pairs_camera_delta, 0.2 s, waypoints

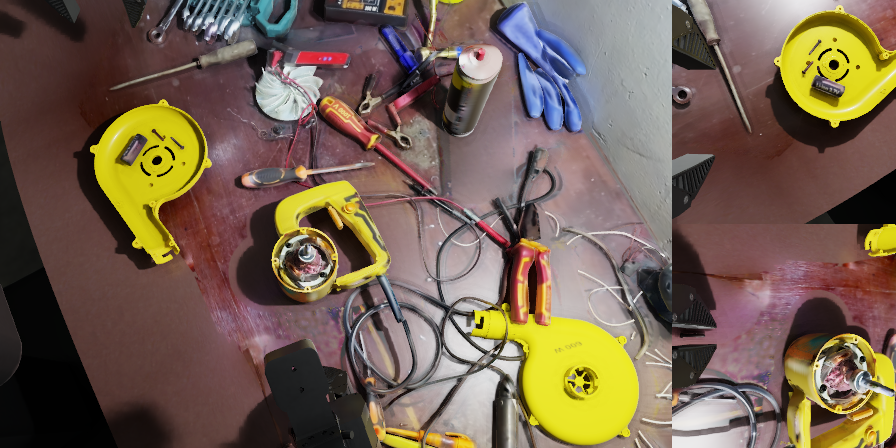R -23 197 708, -16 -12 98, 93 -35 11, 16. L -314 -281 778, -2 47 88, -100 -9 2, 79. Camera 778, 0 -31 -95

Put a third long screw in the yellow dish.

R: position x=+2 y=+3 z=+2 rotation rx=-0.2 ry=+0.0 rz=+0.0 grip=+1 | L: grip=+1
